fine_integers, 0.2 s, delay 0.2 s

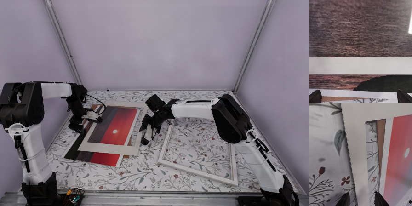R 335 82 34, 9 59 -80, 14 79 60, 29. L 368 408 38, 0 0 -100, -100 9 0, 89. Camera -179 3 650, 77 2 -63, 2 -100 -2
33460,8196,3412,2538,29271,9774,2923,36803,40783,3783,-21209,23175,99,8880

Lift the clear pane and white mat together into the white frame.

33743,8477,2603,2345,29106,9902,2952,36931,40660,2263,-21175,23138,35,8880
